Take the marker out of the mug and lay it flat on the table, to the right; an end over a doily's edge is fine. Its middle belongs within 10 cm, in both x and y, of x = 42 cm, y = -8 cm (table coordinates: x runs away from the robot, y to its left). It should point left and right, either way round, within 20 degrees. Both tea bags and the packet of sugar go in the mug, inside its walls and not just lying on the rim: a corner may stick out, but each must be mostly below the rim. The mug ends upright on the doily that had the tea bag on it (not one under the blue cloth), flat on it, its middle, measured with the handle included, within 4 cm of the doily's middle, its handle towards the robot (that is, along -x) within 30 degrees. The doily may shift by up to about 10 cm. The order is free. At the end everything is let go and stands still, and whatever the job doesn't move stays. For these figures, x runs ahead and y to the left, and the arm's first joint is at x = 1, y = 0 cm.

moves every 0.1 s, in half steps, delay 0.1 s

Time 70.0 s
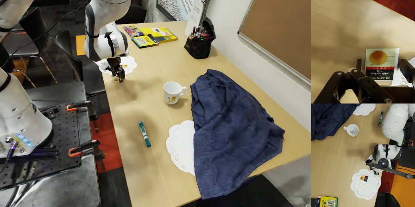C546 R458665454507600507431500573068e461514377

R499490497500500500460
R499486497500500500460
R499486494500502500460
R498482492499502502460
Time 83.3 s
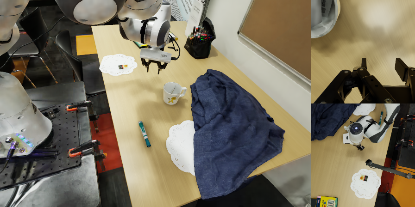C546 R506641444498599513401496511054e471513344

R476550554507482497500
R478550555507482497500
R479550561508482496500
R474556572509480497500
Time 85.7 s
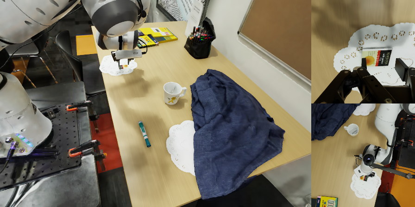C546 R463655480489596527405498468054e473528367

R495512533504494498500
R499512531504496498500
R504512527
R508514524
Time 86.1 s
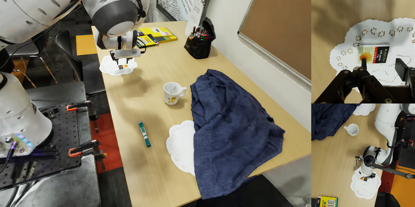C546 R461655481488595528406498467054e473529368

R510514521
R512514522
R510514521
R510512518
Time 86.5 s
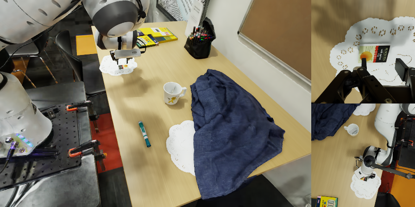C546 R461655482489595529406499467054e473530369

R506512513
R506508506
R504506501
R503502495
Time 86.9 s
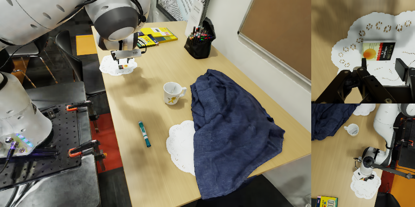C546 R462656485489595530406499467054e473532370

R504500493
R502498494
R502498494
R502498494
R501498496
R501496496
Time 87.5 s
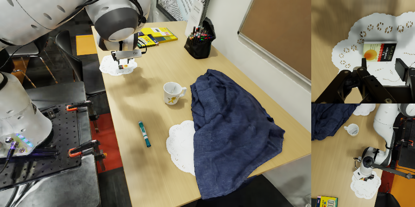C546 R462657485489595530406499467054e473533370

R501496496
R501496496
R499510497498500499524
R500520500498500499524
R499526502498500499522
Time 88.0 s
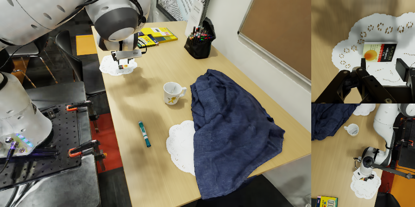C546 R462658484489595529406499466065e473533370

R499522504499500497512
R501520510
R499520512
R498522513
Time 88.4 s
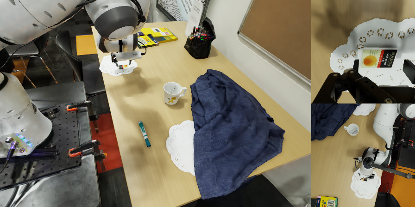C546 R462660484490596528406501465077e472533372

R498524513
R497528515504504505500
R495524516504504505500
R493520517506504506500
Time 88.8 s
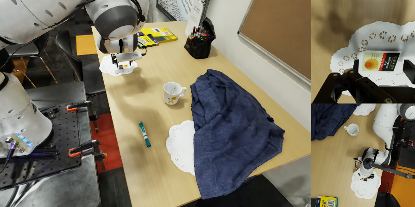C546 R463662483491596526407501464077e472534373

R492516516506504506500
R492514516506504506500
R493512514507504504500
R493512514507504504500
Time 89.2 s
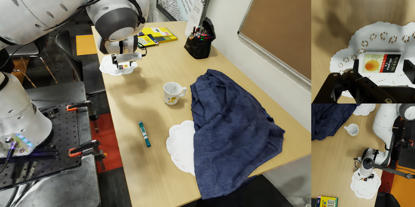C546 R463663484491596527407501465077e472535373

R494510513504504505500
R494508508
R497504508
R498498506
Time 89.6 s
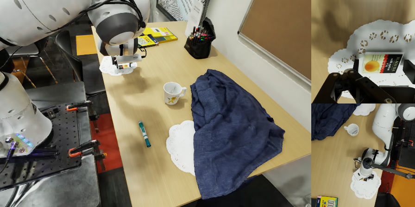C546 R462665485489595529406500466077e473537373

R498496503
R499494502
R498494499
R499494497
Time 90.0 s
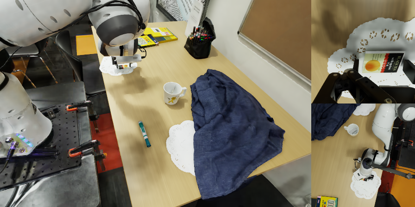C546 R462665486489595529406500466077e473538374

R499496497
R501496496
R501498496
R502498494
R502498494
R502496494498500499460
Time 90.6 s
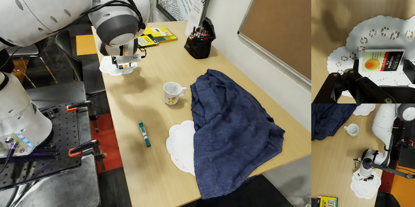C546 R462665486489595529406500466077e473538374

R502492494498500499460
R502490494498500499460
R502488494498500499460
R500484493498500499460
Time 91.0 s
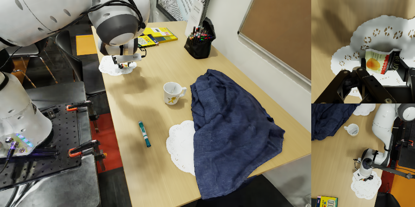C546 R462664487489595530406500466050e473537374

R499480490498500499460
R499470487497500501463
R497460486497498501473
R520466466493500500482
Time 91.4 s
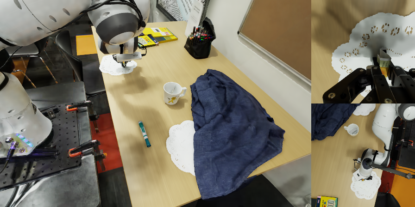C546 R462661488490595531406501466015e473536372

R545476446488502499484
R565486430484504499484
R549490441488502499484
R549492441488500499490
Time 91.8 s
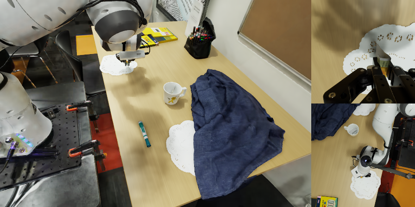C546 R470658483492596527405501469015e474533369

R548494438487500501490
R557494432484500502490
R544494445487498501490
R548492445487498501490
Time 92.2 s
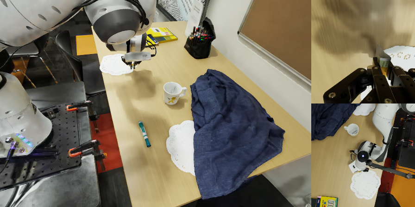C546 R479658475494597522404501472015e475531364

R550490442487500501490
R558490438486500500490
R546490452487500501490
R549484448487500501490
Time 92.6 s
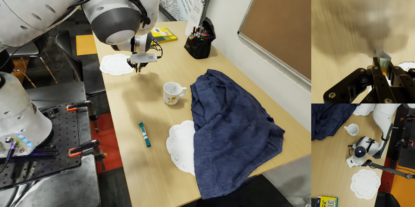C546 R488658467496598517403501475015e475529361

R549478444487500501490
R556472437487500501490
R542476451489498502490
R542470447489498502490
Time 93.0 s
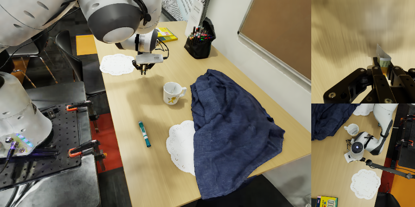C546 R498655459498599511403501478015e475526357

R540466443489500502490
R545462436486500503490
R534466448489500502490
R535464444489498502490
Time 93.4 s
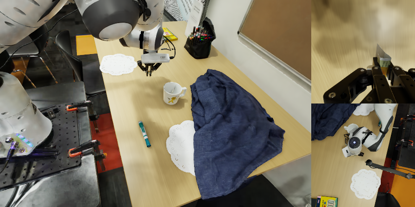C546 R504652452500600506402501480015e475523353

R537464440489500502490
R542460432486500503490
R532466444489498505490
R535464444489498505490
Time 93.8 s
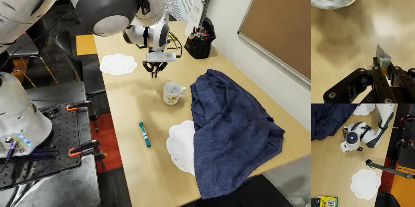C546 R512648444502600501402502482015e474520350

R536462442489500505490
R545460436488500504490
R533466450491500503490
R536466449491500503490
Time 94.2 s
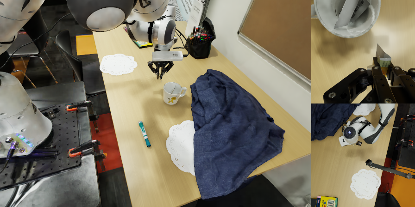C546 R520642434503600494401502485015e472516347

R538464446489500505490
R541462441489500505490
R535466451491498506490
R530470458494498506490
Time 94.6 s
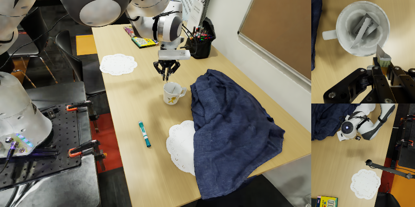C546 R526638427504599489401503487015e471514345

R523476465494498506490
R519478467496498507490
R514480471496498507490
R512484474496498507490
